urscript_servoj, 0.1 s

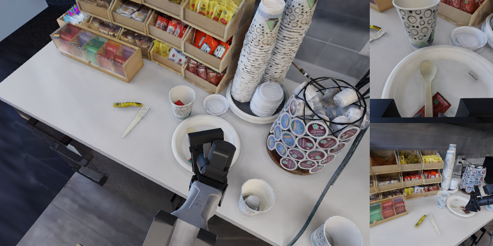R joints 7 114 63 13 -29 -20, 469 127 21, 62 56 -55, 67 -74 -1, 25. Camera 150 -8 769, 46 28 -85, 51 -86 0
servoj([0.1233, 1.9917, 1.0962, 0.2182, -0.5058, -0.3524])
rq_move(167)

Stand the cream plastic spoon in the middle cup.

rq_move(184)
